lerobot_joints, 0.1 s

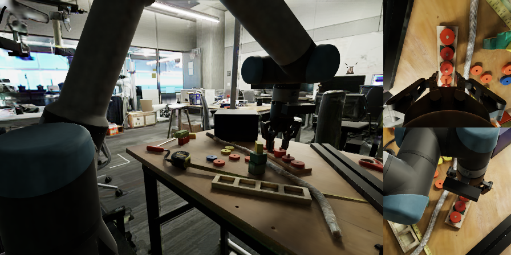R joints -195 -66 101 -126 -84 102, 620 -4 44, 5 10 -99, -89 46 0, 45. Camera -1 -319 250, 61 76 -21, 78 -63 -2
{"j1.pos": -195.3, "j2.pos": -65.9, "j3.pos": 101.1, "j4.pos": -126.2, "j5.pos": -84.1, "j6.pos": 102.0, "grip.pos": 53}

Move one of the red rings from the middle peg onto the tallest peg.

{"j1.pos": -195.9, "j2.pos": -66.7, "j3.pos": 101.4, "j4.pos": -125.8, "j5.pos": -84.0, "j6.pos": 101.4, "grip.pos": 53}
